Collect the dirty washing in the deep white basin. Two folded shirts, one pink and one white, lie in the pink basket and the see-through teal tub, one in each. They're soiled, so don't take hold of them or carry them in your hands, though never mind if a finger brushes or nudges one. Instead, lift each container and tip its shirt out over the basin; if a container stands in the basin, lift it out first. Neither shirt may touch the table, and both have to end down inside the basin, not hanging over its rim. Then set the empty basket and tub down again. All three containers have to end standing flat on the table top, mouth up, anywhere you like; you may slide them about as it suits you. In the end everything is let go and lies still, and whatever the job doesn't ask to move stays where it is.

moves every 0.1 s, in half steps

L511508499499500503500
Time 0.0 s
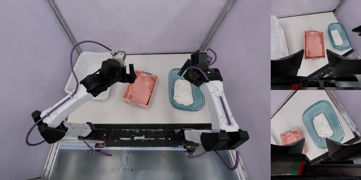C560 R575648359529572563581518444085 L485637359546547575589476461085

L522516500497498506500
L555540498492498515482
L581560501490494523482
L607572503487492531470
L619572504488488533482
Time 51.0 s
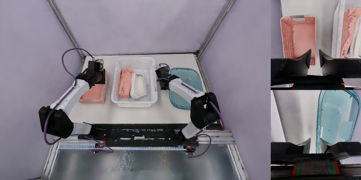C560 R554688369531577556594467494038 L431674375495574567600509498029

R479382473501506497500
R493418470497506495500
R501440472495506496500
R507462478497506495500
R510470484500504496500
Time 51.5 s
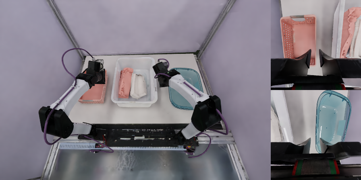C560 R551678366532578555594466494038 L431674375495574567600509498029

R507472492
R505472497
R504470500505502497500
R504470500506502499500
R504472500506502499500
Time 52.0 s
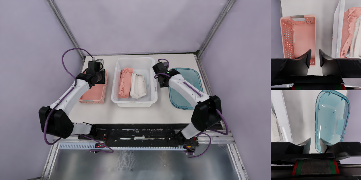C560 R551677365533577554593465494038 L431674375495574567600509498029

R503476501
R502484499
R500494500
hold
R500504500
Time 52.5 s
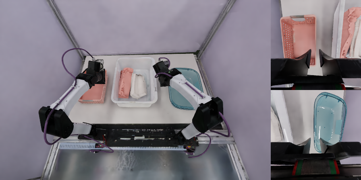C560 R551674365533576556593465492038 L431674375495574567600509498029

R500504500
R500504500
R500504500
R500504500
R500504500
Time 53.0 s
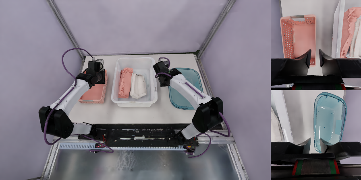C560 R551674365533576556593465492038 L431674375495574567600509498029

R500504500
hold
hold
hold
hold
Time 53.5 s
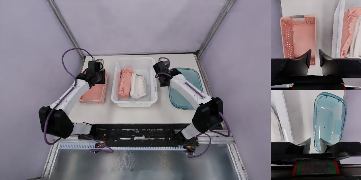C560 R551674365533576556593465492038 L431674375495574567600509498029

done
